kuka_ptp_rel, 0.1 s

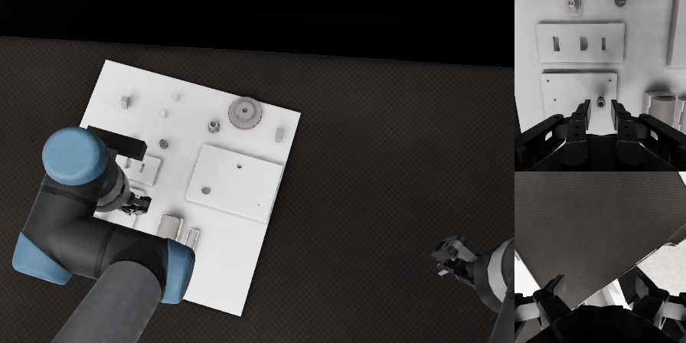R joints -203 -116 116 -89 -91 17, 328 -247 310, -1 -1 -100, -64 -77 1, 85. L joints -195 -77 125 -138 -90 0, 483 262 55, 1 0 -100, -25 -97 -1, 26. Camera 239 20 1111, 28 1 -96, 4 -100 0

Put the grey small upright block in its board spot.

L: PTP_REL {A1 0.01, A2 -0.08, A3 0.04, A4 0.04, A5 0.00, A6 0.01}
L: GRIP(26.2)
